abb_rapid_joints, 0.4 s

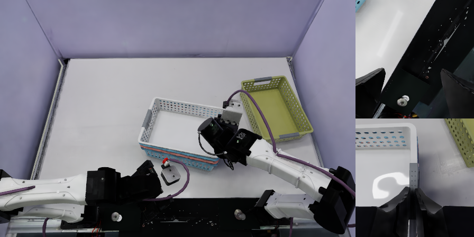R joints 48 71 53 -42 45 50, 256 -164 164, 78 -19 -59, -24 -97 0, 9. L joints -85 58 49 -49 -13 -23, 45 76 142, 28 -49 -82, -85 -52 2, 85. Camera -156 8 963, 51 -1 -86, -2 -100 1
T_ROB_R: MoveAbsJ [48.2,70.9,53.5,-41.6,45.4,49.9], vmax, fine, tool0;
T_ROB_R: g_MoveTo 9.3;
T_ROB_L: MoveAbsJ [-85.0,57.8,48.6,-48.8,-13.2,-22.7], vmax, fine, tool0;
T_ROB_L: g_MoveTo 85.2;

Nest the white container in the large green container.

T_ROB_R: MoveAbsJ [47.7,69.7,71.0,-55.9,42.8,51.7], vmax, fine, tool0;
T_ROB_R: g_MoveTo 0.0;
